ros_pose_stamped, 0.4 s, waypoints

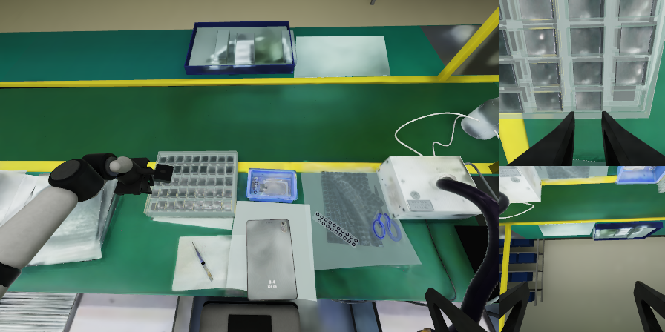R 279 -262 380, 79 -3 -61, 5 100 1, 89. L 534 288 75, 0 -8 -100, -100 0 0, 22. Camera 298 -26 652, 47 3 -88, 1 -100 -3
right_pose: {position: {x: 0.2792, y: -0.2624, z: 0.3802}, orientation: {x: 0.024, y: 0.897, z: -0.004, w: 0.441}}
right_gripper: {position: 0.0893}
left_pose: {position: {x: 0.5341, y: 0.2881, z: 0.0749}, orientation: {x: 0.708, y: -0.705, z: 0.026, w: 0.028}}
left_gripper: {position: 0.0223}

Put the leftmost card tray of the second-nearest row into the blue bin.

left_pose: {position: {x: 0.5310, y: 0.2881, z: 0.0661}, orientation: {x: 0.710, y: -0.704, z: 0.016, w: 0.018}}
left_gripper: {position: 0.0170}
